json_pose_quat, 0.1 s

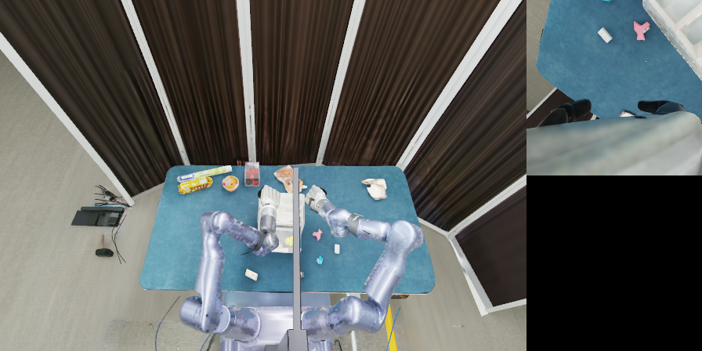R 448 -195 298, -3 -48 -88, 77 55 -33, 53, tips -4 88 122, -14 132 140, -22 85 85, -38 77 76, -54 79 68. L 471 43 273, 14 18 -97, 95 -29 8, 32, tips -6 92 114, 9 120 141, 19 82 84, 31 76 70, 49 80 63. Camera -117 45 1411, 54 1 -84, 0 -100 -1
{"right": {"position": [0.448, -0.195, 0.298], "rotation": [0.089, 0.415, 0.876, -0.230], "gripper": 0.053, "thumb": [-0.004, 0.088, 0.122], "index": [-0.014, 0.132, 0.140], "middle": [-0.022, 0.085, 0.085], "ring": [-0.038, 0.077, 0.076], "little": [-0.054, 0.079, 0.068]}, "left": {"position": [0.471, 0.043, 0.273], "rotation": [0.031, -0.797, -0.594, -0.108], "gripper": 0.032, "thumb": [-0.006, 0.092, 0.114], "index": [0.009, 0.120, 0.141], "middle": [0.019, 0.082, 0.084], "ring": [0.031, 0.076, 0.070], "little": [0.049, 0.080, 0.063]}}

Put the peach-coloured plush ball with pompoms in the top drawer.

{"right": {"position": [0.448, -0.195, 0.299], "thumb": [-0.004, 0.089, 0.122], "index": [-0.014, 0.131, 0.140]}, "left": {"position": [0.469, 0.042, 0.281], "rotation": [0.037, -0.803, -0.585, -0.107], "gripper": 0.000}}
